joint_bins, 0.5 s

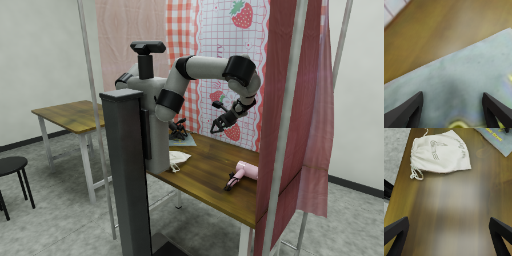R joints -57 95 -73 -129 30 -6 -55, 282 -159 248, -7 69 -72, 100 10 0, 90. L joints -26 37 -27 -49 14 -18 -61, 517 264 19, 31 -71 -64, -92 -39 -1, 63. Camera -639 -755 651, 73 60 -34, 64 -77 0

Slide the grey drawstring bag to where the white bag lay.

128 128 128 128 128 128 128 254 125 112 134 135 112 127 123 178
